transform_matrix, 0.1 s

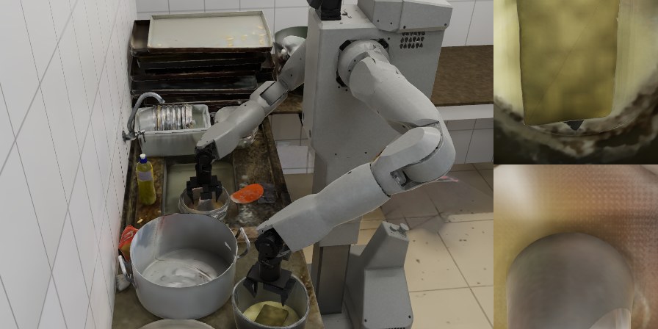R 501 -58 -9, 1 1 -100, 100 3 1, 85. L 347 592 144, -1 0 -100, -87 50 1, 81. Camera 522 1645 1315, -9 -82 -56, -99 11 0
right matrix: -0.032 0.999 0.010 0.501 0.999 0.031 0.007 -0.058 0.007 0.011 -1.000 -0.009; gripper: 0.085
left matrix: -0.501 -0.865 -0.008 0.347 -0.865 0.501 0.002 0.592 0.002 0.008 -1.000 0.144; gripper: 0.081

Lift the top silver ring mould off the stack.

right matrix: -0.034 0.999 0.005 0.499 0.999 0.034 0.011 -0.056 0.011 0.005 -1.000 -0.018; gripper: 0.083
left matrix: -0.493 -0.870 -0.010 0.349 -0.869 0.493 -0.047 0.580 0.046 -0.014 -0.999 0.199; gripper: 0.082
